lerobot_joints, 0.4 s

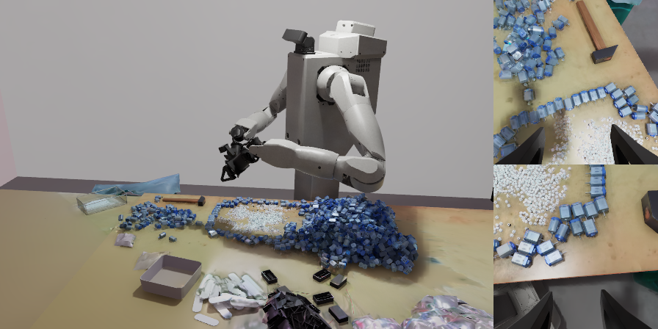R joints -4 -51 37 125 -30 -54 16, 401 -91 106, 29 53 -80, 85 -52 -3, 40. L joints 15 54 -31 -121 50 54 9, 509 143 200, 43 -54 -73, -74 -67 5, 55. Camera 1007 1761 871, -32 -88 -34, -94 34 0
{"right_j1.pos": -4.2, "right_j2.pos": -50.7, "right_j3.pos": 37.0, "right_j4.pos": 124.9, "right_j5.pos": -29.7, "right_j6.pos": -53.9, "right_j7.pos": 16.3, "right_grip.pos": 44, "left_j1.pos": 14.7, "left_j2.pos": 54.1, "left_j3.pos": -31.0, "left_j4.pos": -120.7, "left_j5.pos": 50.2, "left_j6.pos": 54.2, "left_j7.pos": 8.7, "left_grip.pos": 61}

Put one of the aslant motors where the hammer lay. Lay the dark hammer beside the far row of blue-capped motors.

{"right_j1.pos": -19.0, "right_j2.pos": -54.7, "right_j3.pos": 51.7, "right_j4.pos": 123.5, "right_j5.pos": -34.1, "right_j6.pos": -54.5, "right_j7.pos": 15.6, "right_grip.pos": 46, "left_j1.pos": 37.3, "left_j2.pos": 50.9, "left_j3.pos": -54.9, "left_j4.pos": -114.0, "left_j5.pos": 71.9, "left_j6.pos": 54.4, "left_j7.pos": -14.8, "left_grip.pos": 62}
